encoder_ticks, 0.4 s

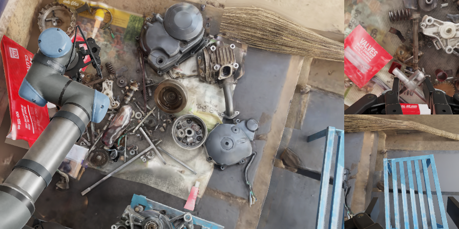R joints -72 -53 -111 -77 82 14, 370 -459 446, 50 1 -87, 2 -100 -1, 88. L joints 81 -77 110 -123 -89 48, 535 459 113, -1 1 -100, -84 -54 0, 34. Camera 265 75 1532, 16 4 -99, 27 -96 0
1227,1447,785,1170,2984,2208,88,2975,1174,3302,649,1033,2596,34

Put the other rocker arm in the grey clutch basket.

1227,1447,785,1170,2984,2208,88,3055,1320,3103,697,1055,3093,0
